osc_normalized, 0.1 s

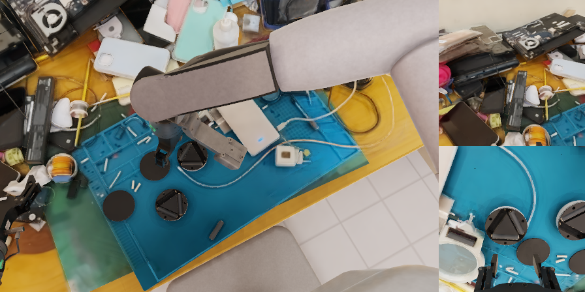R 427 27 62, 7 7 -99, -59 81 1, 52. L 469 323 126, 79 -20 -58, -26 -97 -3, 70. Camera 158 52 810, 29 -15 -95, -45 -89 0

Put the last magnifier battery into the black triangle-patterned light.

[0.061, -0.128, -0.018, -0.025, 0.036, -0.177, -0.50, 0.000, 0.000, 0.000, 0.000, 0.000, 0.000, -1.00]
